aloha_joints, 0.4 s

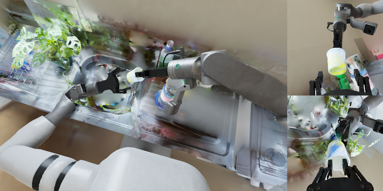R joints 120 32 -106 -103 -18 -36 15, 365 113 459, 6 76 -65, -59 55 59, 22. L joints 17 61 8 -105 -62 -49 -50, 348 173 412, 31 -84 45, -80 -48 -35, 69. Camera 141 38 923, 30 8 -95, 27 -96 0
[0.297, 1.063, 0.140, -1.837, -1.085, -0.859, -0.879, 0.95, 2.091, 0.560, -1.842, -1.790, -0.308, -0.623, 0.256, 0.31]

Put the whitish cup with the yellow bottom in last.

[0.327, 1.050, 0.105, -1.823, -1.105, -0.860, -0.921, 0.97, 2.091, 0.560, -1.842, -1.790, -0.308, -0.623, 0.256, 0.52]
